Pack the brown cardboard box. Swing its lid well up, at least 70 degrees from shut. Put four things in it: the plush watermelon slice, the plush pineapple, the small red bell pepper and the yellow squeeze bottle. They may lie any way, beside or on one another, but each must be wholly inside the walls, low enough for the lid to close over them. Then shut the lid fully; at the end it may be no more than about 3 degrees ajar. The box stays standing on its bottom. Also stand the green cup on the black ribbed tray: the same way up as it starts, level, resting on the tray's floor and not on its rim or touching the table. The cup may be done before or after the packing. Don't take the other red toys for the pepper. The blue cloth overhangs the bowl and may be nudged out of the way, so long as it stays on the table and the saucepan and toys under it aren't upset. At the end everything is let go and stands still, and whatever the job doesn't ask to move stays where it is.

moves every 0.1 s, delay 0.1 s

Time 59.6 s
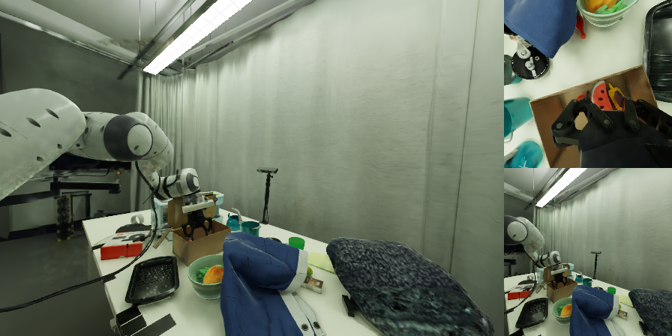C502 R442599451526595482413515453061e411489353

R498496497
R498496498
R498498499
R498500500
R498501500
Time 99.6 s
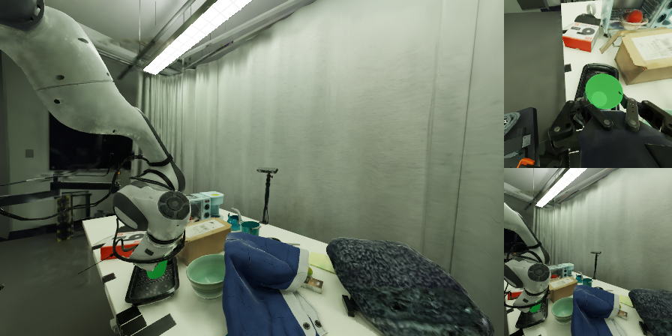C502 R419588397458570557580500560073e405451302

R499498499
R499498499
R499498499
R499498499
R499498499
R500498499
R500498499
R500498499
R499507501
R498517504
R498528504
R499537505
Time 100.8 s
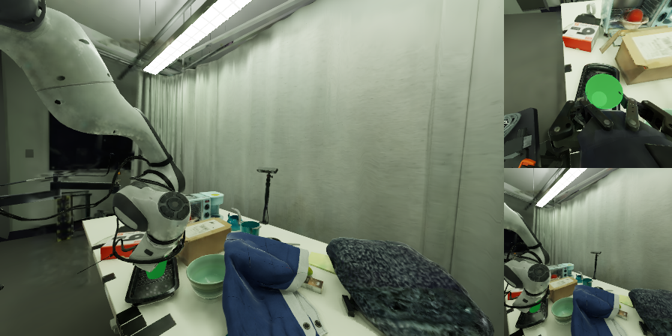C502 R418589397457570557580501559073e405451303

R501538505
R502535506
R503525506
R503517506
R503511506
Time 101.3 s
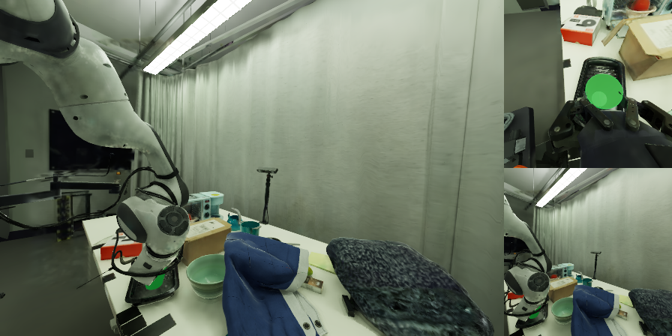C502 R417597397457571556580502559073e408454311

R503507505
R502507504502500499516
R502507503502500499516
R501507502501500499516
R501506502501500499510
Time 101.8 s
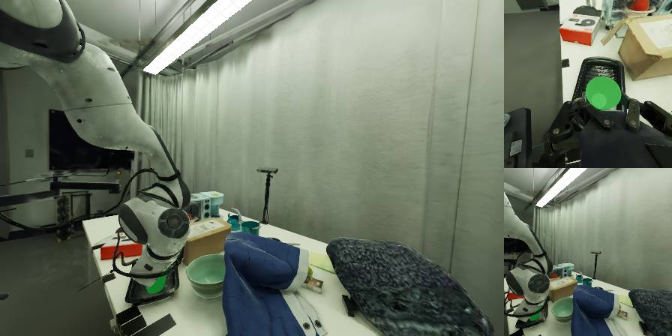C502 R418599398457570557581501559084e409454312

R501504501
hold
hold
hold
hold
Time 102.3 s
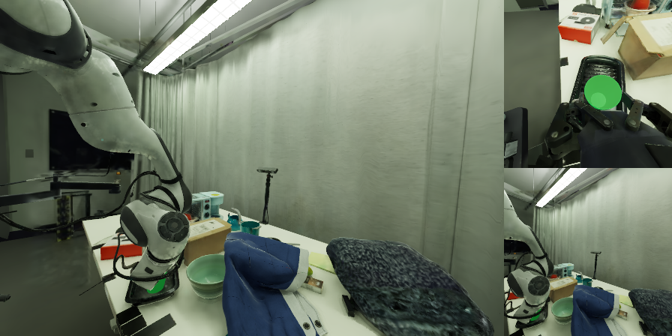C502 R418600399458570557580500559089e409455313

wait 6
R503490494
R507481489
R511466483
R513453476
R511443474
R507438475
R502447477
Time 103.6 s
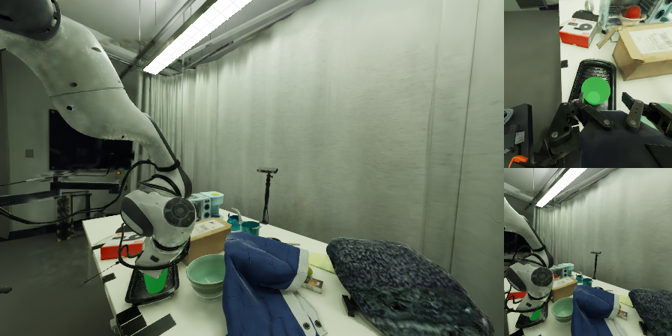C502 R423592397458570558580499560089e407452305

R499458479
R496475482
R496488485497500502500
R496496488497499502500
R497500489497499502500
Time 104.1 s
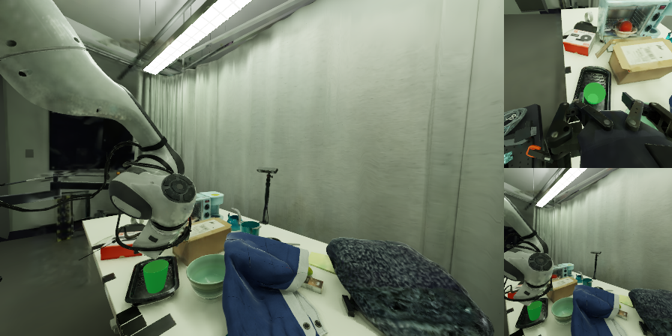C502 R424577393459569559581498559089e402449289

R498501491497499501500
R499500491497500501500
R499499493
R499498495
R500497497
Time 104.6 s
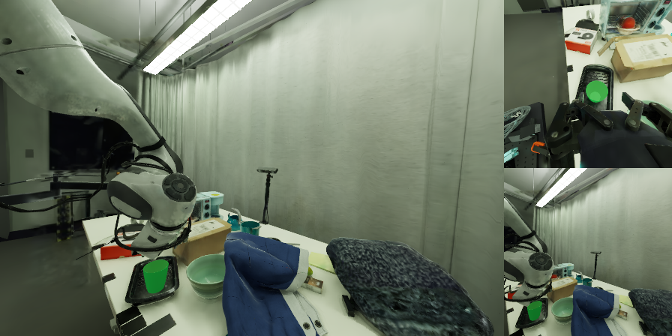C502 R424577391458570557580500559089e401449288

R500498499
hold
hold
hold
hold
